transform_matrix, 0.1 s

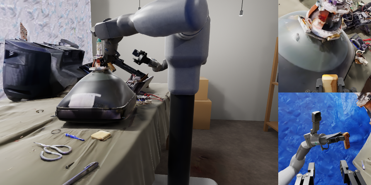R 257 -147 336, 43 86 27, 56 -3 -83, 41. L 362 103 304, 30 -82 -50, -73 -53 43, 24. Camera 102 1006 359, 12 -97 -21, -99 -12 0
right matrix: 0.703 0.564 0.433 0.257 -0.507 -0.029 0.862 -0.147 0.499 -0.825 0.266 0.336; gripper: 0.041
left matrix: 0.617 -0.730 0.296 0.362 -0.233 -0.528 -0.817 0.103 0.752 0.435 -0.496 0.304; gripper: 0.024

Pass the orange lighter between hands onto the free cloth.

right matrix: 0.703 0.564 0.433 0.257 -0.507 -0.031 0.862 -0.147 0.499 -0.825 0.264 0.336
left matrix: 0.638 -0.710 0.298 0.368 -0.251 -0.558 -0.791 0.115 0.728 0.430 -0.534 0.287; gripper: 0.000
